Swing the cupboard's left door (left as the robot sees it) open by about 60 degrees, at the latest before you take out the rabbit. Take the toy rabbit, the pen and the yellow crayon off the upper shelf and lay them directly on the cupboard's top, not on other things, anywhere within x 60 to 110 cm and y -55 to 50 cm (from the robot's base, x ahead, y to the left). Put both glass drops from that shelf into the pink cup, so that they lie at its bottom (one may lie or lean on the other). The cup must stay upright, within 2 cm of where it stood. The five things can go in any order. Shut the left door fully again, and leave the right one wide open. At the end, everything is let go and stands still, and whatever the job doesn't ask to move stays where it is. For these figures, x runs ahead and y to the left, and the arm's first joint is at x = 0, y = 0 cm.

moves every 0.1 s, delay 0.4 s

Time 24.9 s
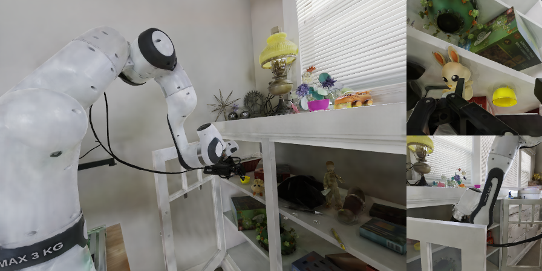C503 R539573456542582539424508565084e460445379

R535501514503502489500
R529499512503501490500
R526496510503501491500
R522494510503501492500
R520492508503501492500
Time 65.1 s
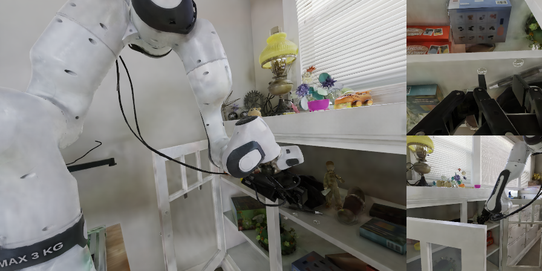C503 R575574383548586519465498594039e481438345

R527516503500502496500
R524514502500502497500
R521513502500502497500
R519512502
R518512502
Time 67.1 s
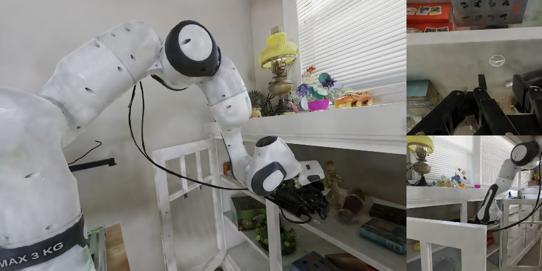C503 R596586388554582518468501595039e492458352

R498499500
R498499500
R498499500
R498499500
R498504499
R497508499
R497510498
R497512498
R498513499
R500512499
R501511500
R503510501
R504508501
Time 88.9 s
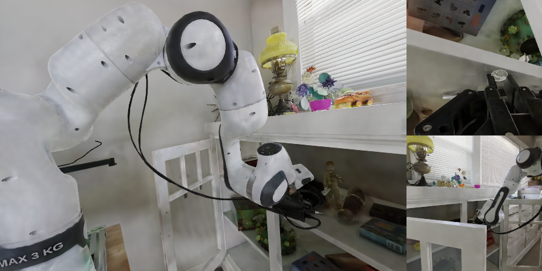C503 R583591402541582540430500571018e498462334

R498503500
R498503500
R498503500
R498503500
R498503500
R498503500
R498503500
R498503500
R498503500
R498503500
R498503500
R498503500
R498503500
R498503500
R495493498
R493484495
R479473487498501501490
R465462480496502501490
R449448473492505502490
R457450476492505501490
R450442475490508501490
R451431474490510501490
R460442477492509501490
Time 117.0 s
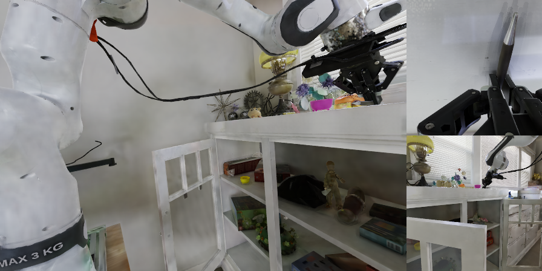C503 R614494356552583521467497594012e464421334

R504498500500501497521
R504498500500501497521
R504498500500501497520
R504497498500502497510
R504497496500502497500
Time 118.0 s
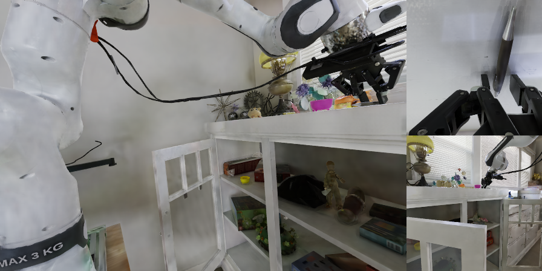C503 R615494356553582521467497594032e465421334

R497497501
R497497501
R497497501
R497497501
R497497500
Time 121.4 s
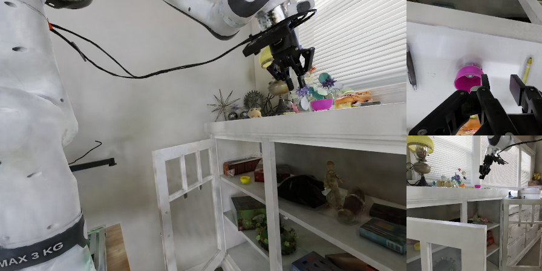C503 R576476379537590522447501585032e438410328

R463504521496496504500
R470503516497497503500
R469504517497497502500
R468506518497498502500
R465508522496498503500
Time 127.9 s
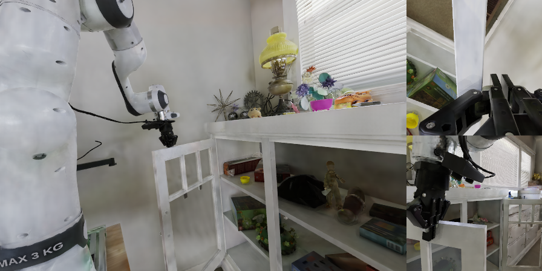C503 R455531471510599513421500561009e436416355

R529498459504500497500
R532498460504500497500
R533497461505500497500
R533496466505500497500
R536496466505500496500
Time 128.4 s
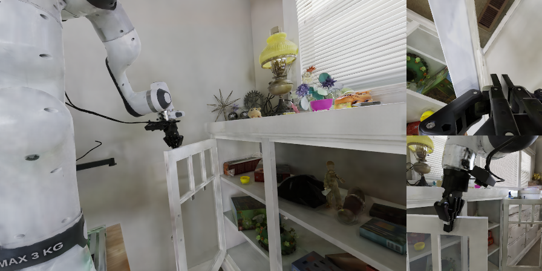C503 R465532457513598516421500562009e431412346

R538497467505501496500
R537496471506501496500
R540496473506501496500
R542496475507501495500
R540496478506501495500
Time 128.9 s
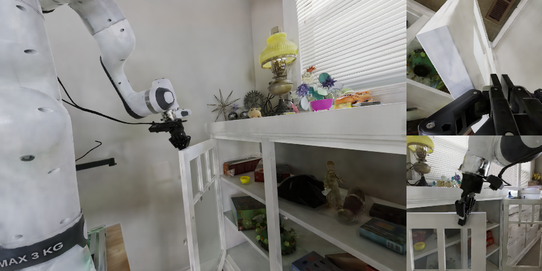C503 R476532444518596521422501563009e426410338

R543497479507501495500
R546497480507501494500
R544497483506501494500
R547499485507501494500
R550502488507501493500
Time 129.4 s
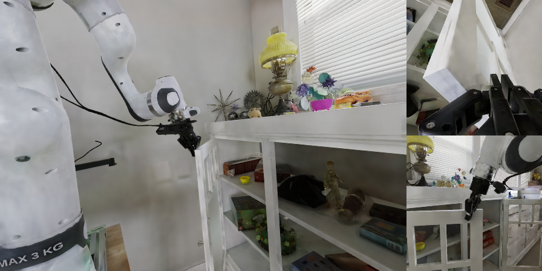C503 R490532435524593527424500565009e425409335

R548504491507501494500
R551509493507501493500
R554511495508501493500
R551512497507501493500
R554515499507501492500
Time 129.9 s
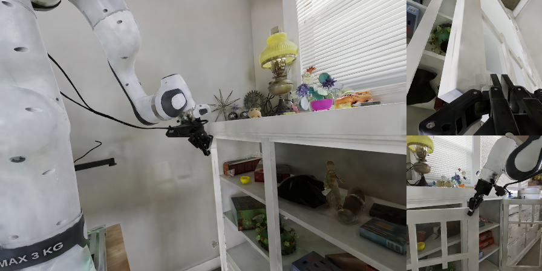C503 R505530428532588535426500567009e428409334

R556516502507501491500
R555516505507501491500
R558518507507502491500
R561519509508503490500
R557518509507503490500
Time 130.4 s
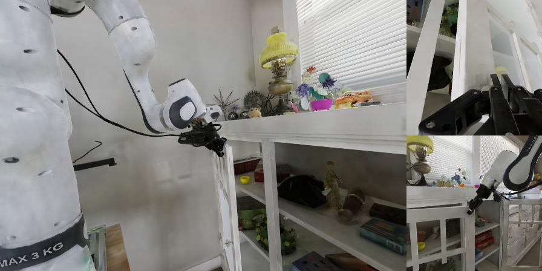C503 R519533425540581542429499570009e437411339

R556519509507503490500
R553519510507503490500
R547517509506503490500
R543516508504503491500
R539514507503503492500
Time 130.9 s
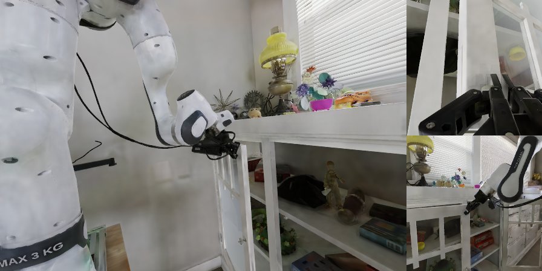C503 R534536426550571549431498572009e451417346

R535512507502502493500
R532510506502502493500
R529509505501502493500
R525508503500501494500
R524508503499501495500
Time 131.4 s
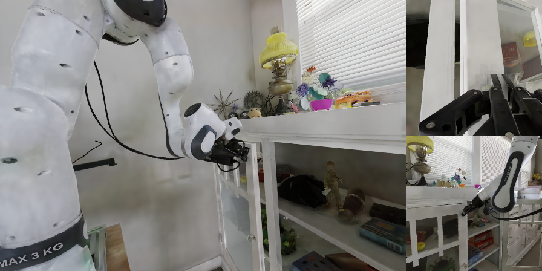C503 R545540428557563553434497575009e462425352

R524507504499501496500
R524506504499501496500
R523506503499501497500
R520506502498500497500
R517506501498500497500
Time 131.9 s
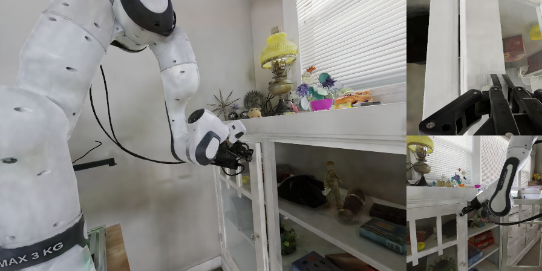C503 R549541429560559554435497576009e467429354

R516506500498500497500
R515506500498500497500
R515506500498500498500
R513506500
R509505500
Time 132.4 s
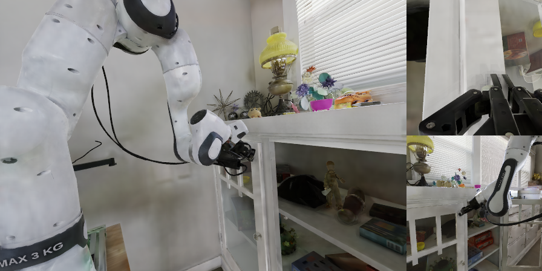C503 R551541430561558554435497576009e468430355

R505503500
R500500500
R500500500
hold
hold
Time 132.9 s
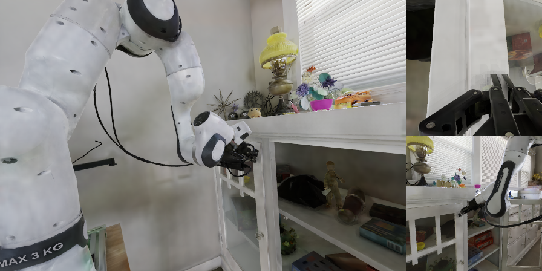C503 R554543430562558554435499576009e469432356

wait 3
R493495497500500500511
R486493495500500500511
R473488489500500500534
R462483484500500500526
R460483484500500501524
R456482483499500501540
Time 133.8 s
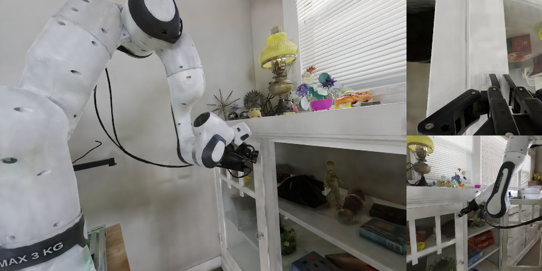C503 R554543430561558554434500576016e469432356

R457482483499500502532
R458484484499500502523
R461485485499500502514
R468488487
R472490489499500501517
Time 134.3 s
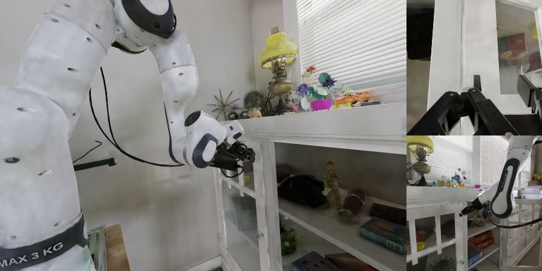C503 R547540427562557554435500576054e466429355

R475491490499499501517
R476492491499499501513
R476492492
R476492493
R476491493
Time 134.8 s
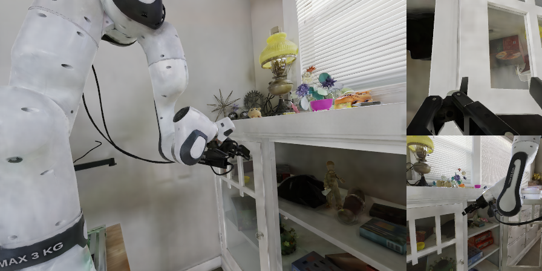C503 R539537424562557553435500576080e460424353

R477492493
R480493494
R483494495
R485495495
R486495496
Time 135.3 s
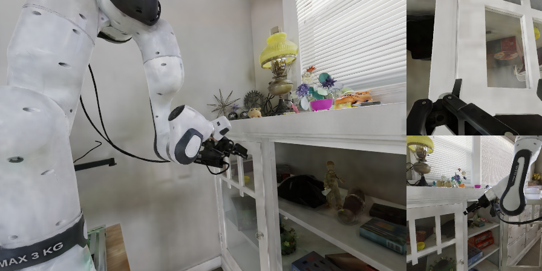C503 R536536422562557553435500576089e458422352

R486496496
R488496497
R491496498
R495498498
R499500499
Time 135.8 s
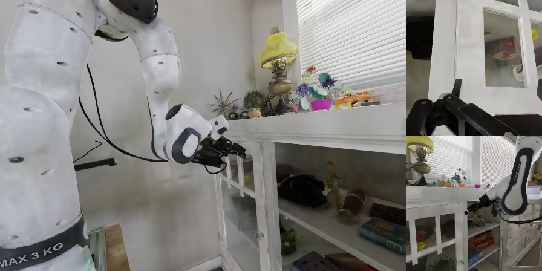C503 R534535421562558553435500576089e456421351

hold
R502502501
R502502501
R502502501
R502502501
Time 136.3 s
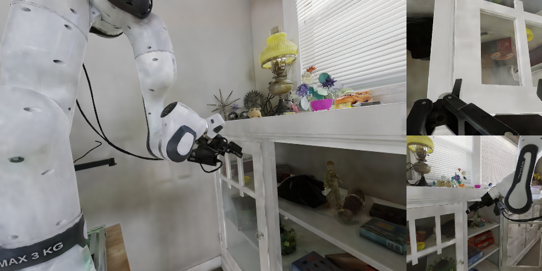C503 R531534420562558554434500575089e454419350

R502502501
R502502501
R503501501
R503501502
R503501502
R502501501
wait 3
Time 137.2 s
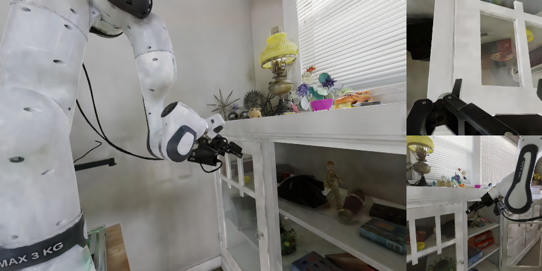C503 R531534420561558553434500575089e454419350

hold
hold
hold
hold
hold
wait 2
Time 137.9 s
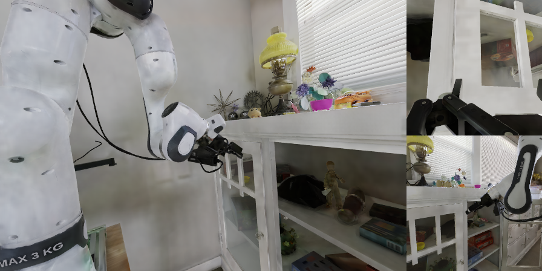C503 R531534421561558553434500575089e454420350

hold
hold
hold
hold
hold
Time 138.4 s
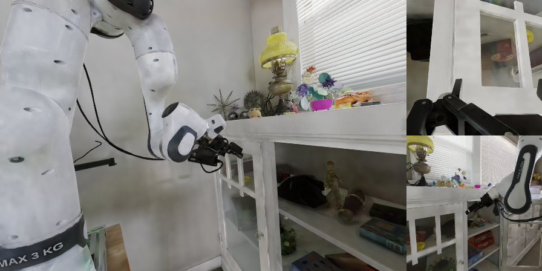C503 R531534421561558553434500575089e454420350

done
